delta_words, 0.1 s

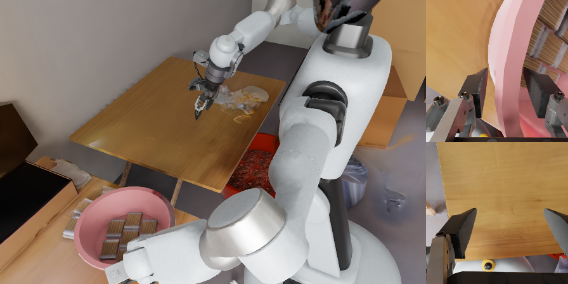R -45 759 1064, -26 95 16, 52 0 85, 74. L -218 909 523, -26 85 47, -39 -53 75, 41. Camera 970, 0 65 76, 100 0 0

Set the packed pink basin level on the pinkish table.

R right 0 tipaway 0 close 1 L right 2 down 1 near 1 tipaway 0 open 1
